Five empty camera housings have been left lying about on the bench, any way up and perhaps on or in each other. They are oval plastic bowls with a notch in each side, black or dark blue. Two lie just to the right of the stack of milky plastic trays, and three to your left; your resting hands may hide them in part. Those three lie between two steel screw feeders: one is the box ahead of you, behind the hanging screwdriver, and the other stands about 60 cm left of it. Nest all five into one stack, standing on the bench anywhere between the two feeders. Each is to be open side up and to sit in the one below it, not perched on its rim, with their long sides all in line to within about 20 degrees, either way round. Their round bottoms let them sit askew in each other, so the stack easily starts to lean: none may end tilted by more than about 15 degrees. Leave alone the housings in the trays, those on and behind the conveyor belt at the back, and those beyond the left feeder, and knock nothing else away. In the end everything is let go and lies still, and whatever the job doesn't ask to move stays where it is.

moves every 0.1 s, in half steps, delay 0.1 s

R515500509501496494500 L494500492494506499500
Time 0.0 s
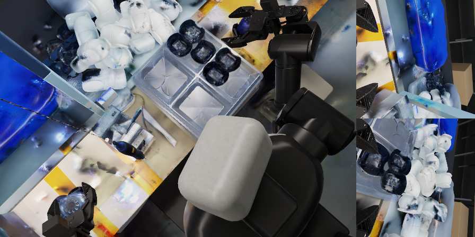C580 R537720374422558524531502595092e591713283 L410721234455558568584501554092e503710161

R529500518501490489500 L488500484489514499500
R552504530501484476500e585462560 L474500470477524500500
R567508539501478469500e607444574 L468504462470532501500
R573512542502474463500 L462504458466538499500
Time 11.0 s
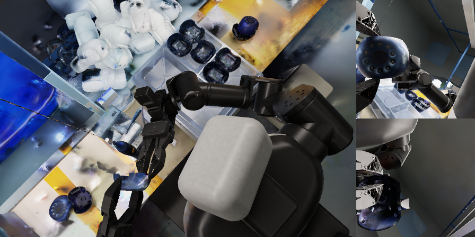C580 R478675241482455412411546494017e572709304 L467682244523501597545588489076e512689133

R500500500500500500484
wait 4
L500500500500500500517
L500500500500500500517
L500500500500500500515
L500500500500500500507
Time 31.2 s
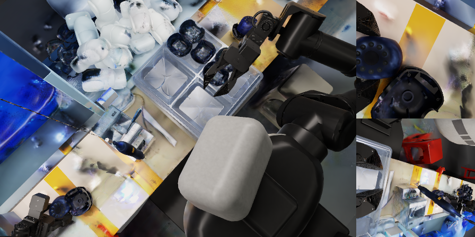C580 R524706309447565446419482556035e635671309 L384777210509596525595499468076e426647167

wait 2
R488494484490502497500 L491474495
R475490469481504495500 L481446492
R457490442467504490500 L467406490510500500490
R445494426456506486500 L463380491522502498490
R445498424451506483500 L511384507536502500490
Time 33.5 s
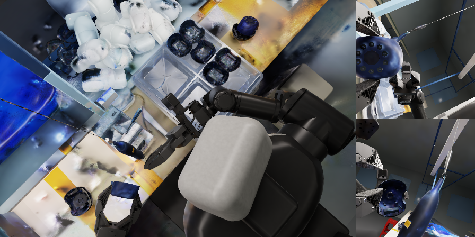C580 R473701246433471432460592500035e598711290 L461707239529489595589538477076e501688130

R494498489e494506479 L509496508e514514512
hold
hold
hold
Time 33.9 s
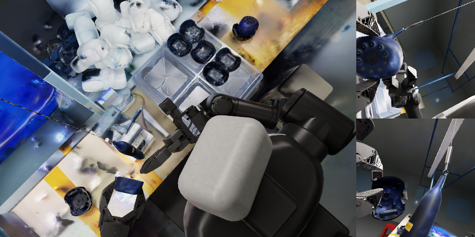C580 R472700245433469433460592498035e596712286 L462707240530488595589538477076e503690132

hold
R491490489513504497491
R484478480525508496491
R478468472520506500493
R472478468516504500500
R474486470508502501500
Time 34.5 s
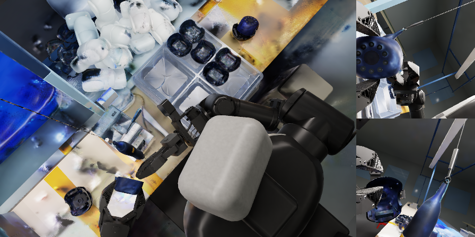C580 R467698240429482432464592513027e595712284 L462707240530488595589539477076e503690132

R480486478
R489494489e491500512
R495498497e498498517
R500504497
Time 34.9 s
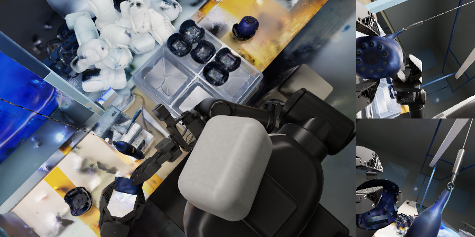C580 R465696237429481433463592514027e592713283 L462707240530488595589539477076e503690132

hold
hold
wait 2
R500500500500500500473
R500500500500500500473
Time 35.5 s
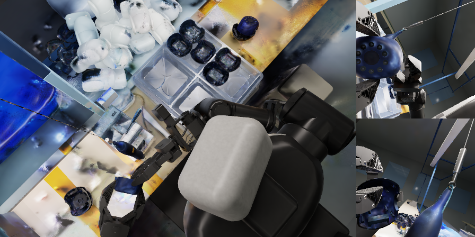C580 R465696237429482432463592514023e592713284 L462707240530488595589539477076e503690132

R500500500500500500482
R502498499500500500495
R502498499500500500495
R500500500500500500495
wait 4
L500500500500500500517
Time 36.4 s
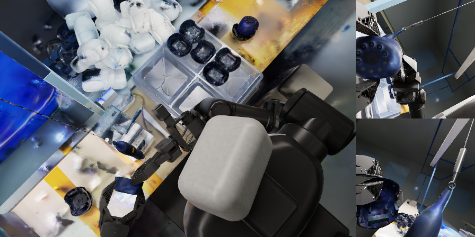C580 R465696237429482432463592515006e592713284 L462706240530488595589539477076e503690132

L500500500500500500517
L500500500500500500515
L500500500500500500508
hold
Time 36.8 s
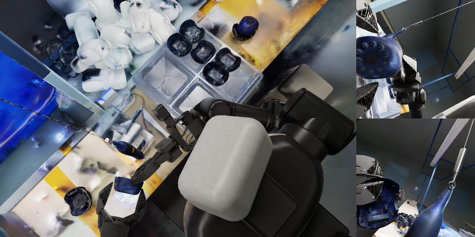C580 R465696237429482432463592514006e592713284 L462706240530488595589539477091e503690132

hold
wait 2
L491504472
L483508442
L478516430
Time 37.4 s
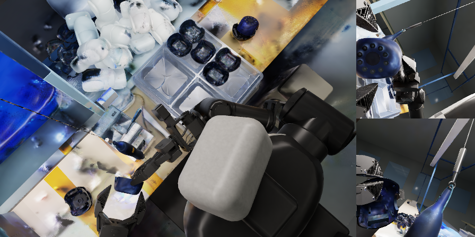C580 R465696237429482432463592514006e592713284 L461706236530487594589539477092e503689132

L478516430
L488510459
L497506487
hold
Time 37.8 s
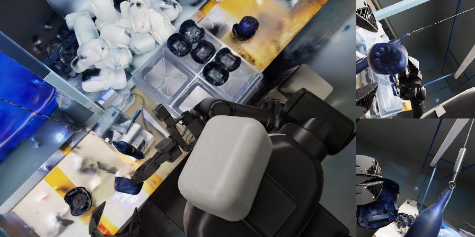C580 R465696237429482432463592514006e592713285 L457708226529487595589539477092e501686129

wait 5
R506502501507494505495 L498502491
R511504504514490512495 L495502481497502502500
R514510502529482521495 L494500487487508506500
R519514495538476526495 L498496497480512510500
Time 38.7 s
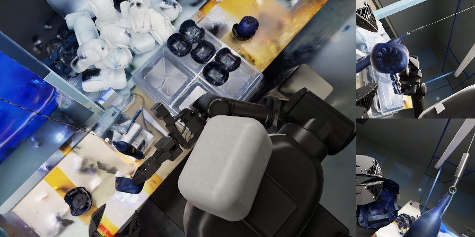C580 R466697237434482427456588518006e590712289 L457709224532490594589539474092e500685128

R518514496542474531495 L502488506476516514500
R518514494542474531495 L504486512473520514500
R515512496542474531495 L506484513471520515500
R516510495542472533495 L507486515471520515500
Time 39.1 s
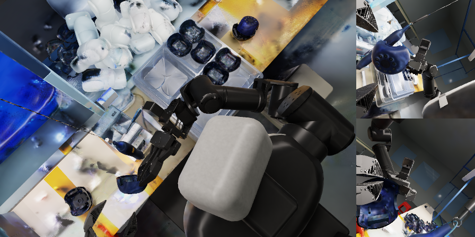C580 R471700236452493413435569531006e583709303 L458707225543510590581540457092e493676123

R516510495542472533495 L506488513474520515500
R516510495542472531495 L506488513474520515500
R516510498542472531495 L506488513471520515500
R517510499542472533495 L507488512471520515500
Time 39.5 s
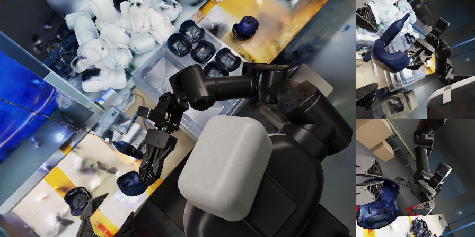C580 R474703235470511405415543532006e574704314 L459705228552532579570537439092e483668120

R518510501542472533495e464470536 L506488513472522517500e450474504
R518510501542472531495e465470533 L506488513472522517500
R515506503540474532495 L504484515474520515500
R517506505542472533495 L506486513474520515500
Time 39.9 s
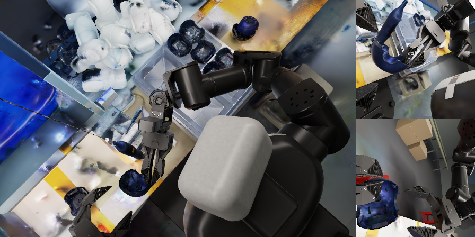C580 R478705235483534407403513522006e567697322 L460704230558553562556528422092e472661122

R516510510542472533495 L504486515472520517500
R513508513540472532495 L504486515472522517500
R510508520542474531495 L505484516474522515500
R507506522540472532495 L506486518474520515500
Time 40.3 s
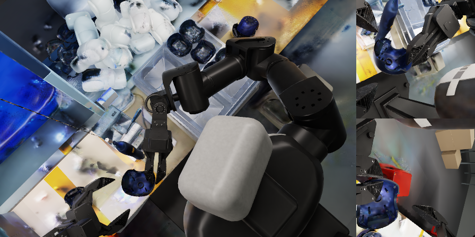C580 R481708238491560420401484500006e559688330 L461701233559571538541514410092e456653128

R501504517540472532495e465464517 L508492514476518514500
R493506513540474532495e457466511 L510498513477518513500
R487498490529480523495 L512508509485512510500
R482498481520486515495 L512514506492508506500
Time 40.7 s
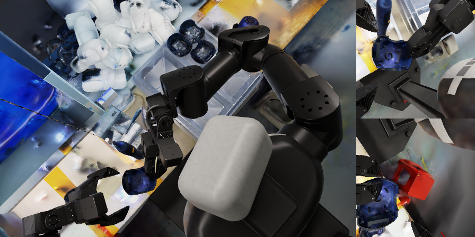C580 R481709241490575435407469479006e553682333 L463701235557580521530503405092e445646136

R490498485509492508495 L507510502
R496498495 L503504500
hold
hold
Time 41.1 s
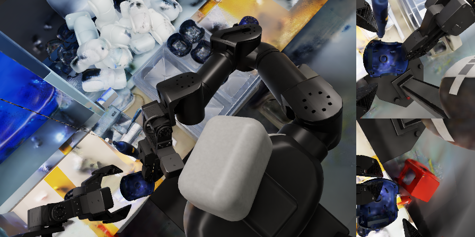C580 R479709239489579439410466472006e548679332 L464702235556581518528502404092e442644139

L512522503
L524540504
L531544501
L530540502
L525530503
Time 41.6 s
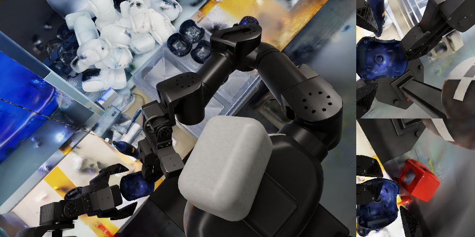C580 R479709239489579439410466472006e548679332 L468710237555581518528502404092e441644140

L520524502
L508512501
L503504498
hold
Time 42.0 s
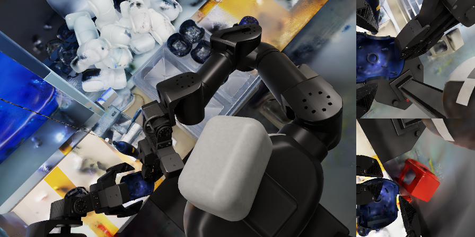C580 R479709239489579439410466472006e548679332 L471713237555581518528502404092e440644141

hold
L499498498497500500472
L496494498497500500472
L496494501500500500476
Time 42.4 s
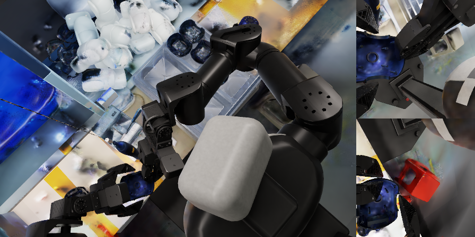C580 R479709239489579439410466472006e548679332 L471713237556581517528501404082e440644141

L496496501500500500489
L498498501500500500489
L498498501500500500489
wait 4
R500502500500500500521
R500502500500500500521
R500502500500500500517
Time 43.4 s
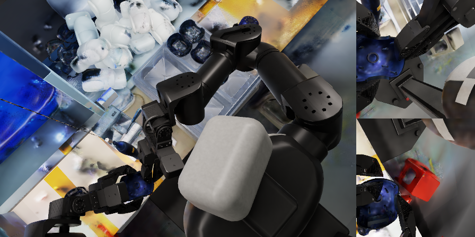C580 R479709239489579439410466472019e548679332 L470712237556581517528501404076e440644141

R500500500500500500507
hold
hold
hold
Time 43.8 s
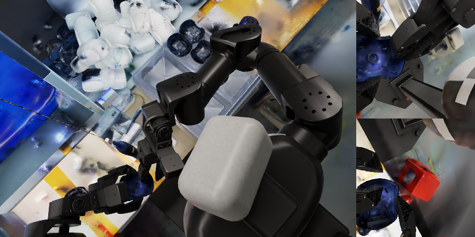C580 R479709239489579439410466472025e548679333 L470712237556581517528501404076e440644141

hold
R503484513
R504468525
R503458530
R503458530
R502474519
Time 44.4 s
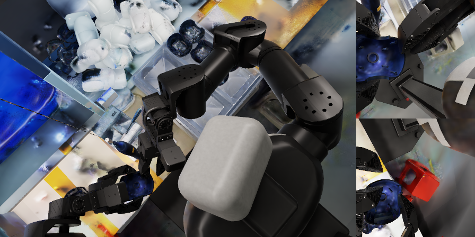C580 R480703244489579439410466472025e550677334 L470712237556581517528501404076e440644141

R499488506
R503496498
hold
hold
